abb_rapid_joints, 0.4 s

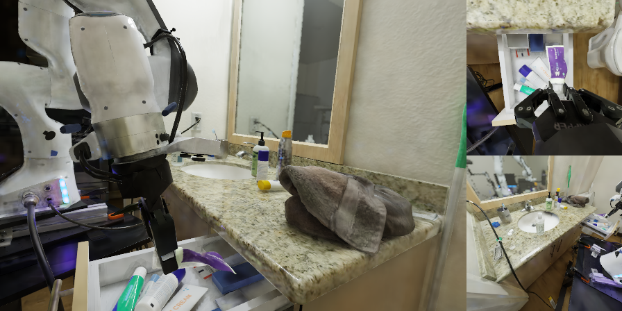R joints -92 18 0 -133 29 158 84, -10 -555 -3, 19 -16 -97, -43 -90 7, 28. Camera -221 -821 208, 80 58 -14, 59 -80 6
MoveAbsJ [-92.5,18.5,0.3,-133.0,29.4,157.7,84.5], vmax, fine, tool0;
g_MoveTo 28.2;

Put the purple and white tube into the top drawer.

MoveAbsJ [-95.8,29.7,8.5,-127.0,38.3,165.3,77.4], vmax, fine, tool0;
g_MoveTo 0.4;
